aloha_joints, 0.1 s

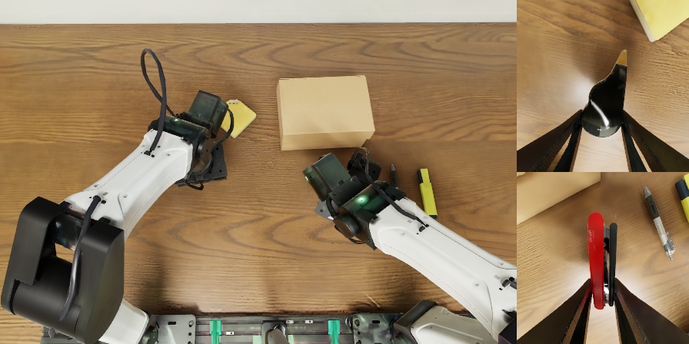R joints 35 83 44 -39 18 56, 248 -147 68, 32 -16 -93, -41 -91 2, 26. L joints -21 101 64 -46 -4 -30, 320 146 65, 15 3 -99, 16 -99 0, 48. Camera 66 34 789, 33 -1 -94, -1 -100 0
[-0.371, 1.764, 1.125, -0.795, -0.076, -0.516, 0.53, 0.605, 1.453, 0.769, -0.688, 0.321, 0.973, 0.29]

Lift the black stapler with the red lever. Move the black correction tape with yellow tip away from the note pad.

[-0.363, 1.755, 1.117, -0.794, -0.081, -0.507, 0.05, 0.600, 1.454, 0.774, -0.689, 0.317, 0.970, 0.01]
